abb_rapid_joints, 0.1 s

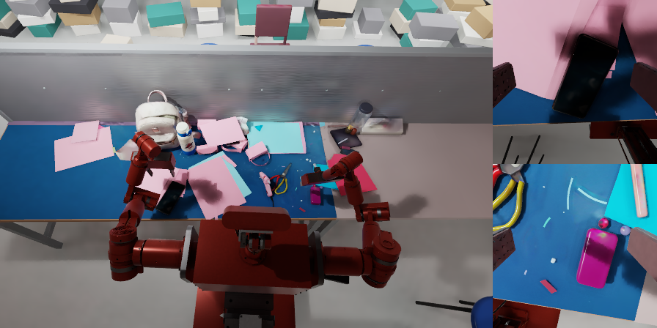R joints 149 -71 -112 -101 45 128 25, 408 -285 116, 28 9 -96, 21 -98 -3, 94. L joints -130 -76 110 -114 -39 141 -41, 404 414 148, 4 -1 -100, 1 -100 1, 94. Camera -156 29 1251, 50 0 -87, 4 -100 2
T_ROB_R: MoveAbsJ [148.7,-70.9,-111.8,-100.7,44.6,127.8,25.1], vmax, fine, tool0;
T_ROB_R: g_MoveTo 93.9;
T_ROB_L: MoveAbsJ [-130.2,-76.0,110.5,-113.8,-39.0,140.7,-41.4], vmax, fine, tool0;
T_ROB_L: g_MoveTo 94.0;

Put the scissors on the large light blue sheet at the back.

T_ROB_R: MoveAbsJ [146.1,-79.7,-114.7,-96.5,32.3,123.0,30.1], vmax, fine, tool0;
T_ROB_L: MoveAbsJ [-130.6,-76.2,110.6,-113.6,-39.1,140.9,-41.6], vmax, fine, tool0;
